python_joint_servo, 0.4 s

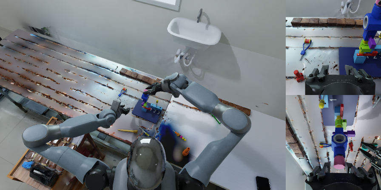R joints -109 -58 80 89 -77 28 30, 572 26 259, 28 65 -71, -92 39 -1, 36. L joints 117 26 -83 -128 -124 21 -39, 506 152 131, 66 -26 -71, -36 -93 0, 43. Camera -125 12 1229, 56 2 -83, 7 -100 2
right.servo_j([-1.895, -1.012, 1.404, 1.555, -1.343, 0.486, 0.518])
right.gripper.move(0.036)
left.servo_j([2.045, 0.447, -1.441, -2.228, -2.156, 0.373, -0.686])
left.gripper.move(0.043)

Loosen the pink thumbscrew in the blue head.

right.servo_j([-1.872, -0.994, 1.412, 1.630, -1.253, 0.518, 0.370])
right.gripper.move(0.014)
left.gripper.move(0.044)
